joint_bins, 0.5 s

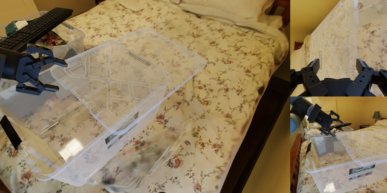R joints -180 -98 126 -166 -114 93, 519 38 347, 68 -40 -61, -65 4 -76, 75. Camera 408 -396 718, 47 40 -79, 65 -76 0

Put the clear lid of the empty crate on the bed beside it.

128 131 126 135 128 127 224
